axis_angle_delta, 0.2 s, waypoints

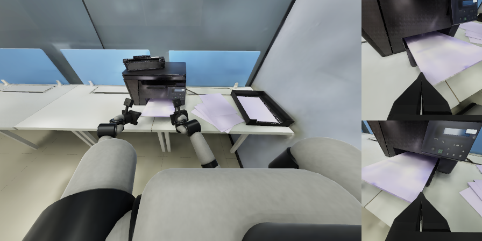R 547 96 68, 84 35 -42, 40 -92 2, 0. L 548 322 67, 83 -35 -43, -39 -92 -2, 0. Base. Camera 61 60 503, 70 0 -71, 0 -100 0

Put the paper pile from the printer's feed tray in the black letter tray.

right position: -0.9 0.3 -0.2; rotation: 0.53 0.37 0.76 2.0
left position: -0.8 0.0 -0.5; rotation: 0.35 0.93 -0.07 0.3
